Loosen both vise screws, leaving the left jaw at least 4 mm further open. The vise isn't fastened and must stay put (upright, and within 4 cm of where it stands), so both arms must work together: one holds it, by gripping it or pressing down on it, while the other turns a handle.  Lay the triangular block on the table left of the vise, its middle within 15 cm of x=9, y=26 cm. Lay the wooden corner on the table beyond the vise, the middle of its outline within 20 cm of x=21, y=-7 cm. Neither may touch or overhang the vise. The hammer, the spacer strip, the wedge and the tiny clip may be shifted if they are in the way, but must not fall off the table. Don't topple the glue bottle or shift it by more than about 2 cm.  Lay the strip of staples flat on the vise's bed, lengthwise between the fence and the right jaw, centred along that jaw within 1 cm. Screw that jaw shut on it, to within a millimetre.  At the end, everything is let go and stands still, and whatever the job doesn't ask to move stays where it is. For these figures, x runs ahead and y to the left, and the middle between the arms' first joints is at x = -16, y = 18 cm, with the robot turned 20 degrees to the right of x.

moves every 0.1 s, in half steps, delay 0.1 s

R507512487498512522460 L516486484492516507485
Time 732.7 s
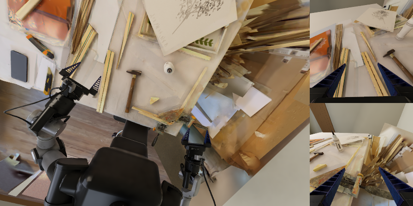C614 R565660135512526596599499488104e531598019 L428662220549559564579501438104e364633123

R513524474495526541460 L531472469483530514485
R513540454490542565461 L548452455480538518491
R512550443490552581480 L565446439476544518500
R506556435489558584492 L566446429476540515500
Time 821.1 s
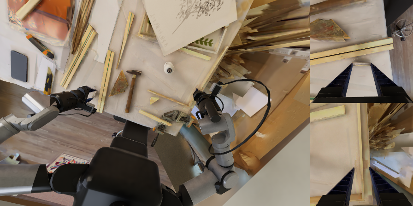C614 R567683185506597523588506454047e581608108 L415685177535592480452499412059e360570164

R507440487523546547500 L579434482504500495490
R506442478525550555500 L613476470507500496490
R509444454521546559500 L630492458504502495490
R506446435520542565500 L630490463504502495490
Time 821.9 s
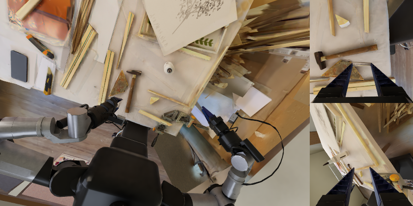C614 R568664162456570556523570432047e582603065 L461676166538592487455506411059e376591183

R517502397516512530500 L624492459503500496490
R520502400520514523500 L622494460505500497490
R520502400522514520500 L618496462505500497490
R521502402525516516500 L618496462505500497490
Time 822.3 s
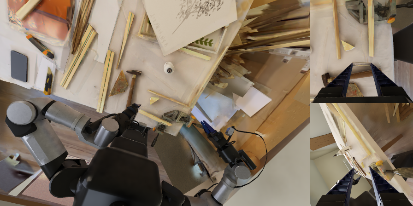C614 R571664141448551569504582442047e571609048 L486675157540591489457508410059e403609194

R524506402528520510500 L619496467
R524508402531522506500 L619496467504498498490e642488497
R525516404534526500500 L621498470505496497490e637472488
R527526408537530496500 L620498473506498499490
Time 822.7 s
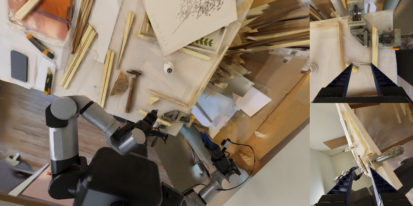C614 R575666121458531585494593463047e557619038 L511675150542591492458512410059e432612193

R528552430533534493500e434570504 L618502469504498500490
R529572452531536490500 L618506469504496498490
R520566487521524493500 L593518474e585472460
R516556509510514497500 L568526479e564468467
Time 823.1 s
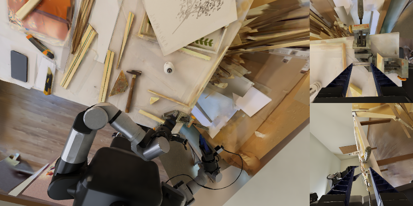C614 R579679110479514597495599485047e547631039 L534676142543590494460513409059e453610185

R508526514505506497500 L532518496
R501508506 L508506498
hold
hold
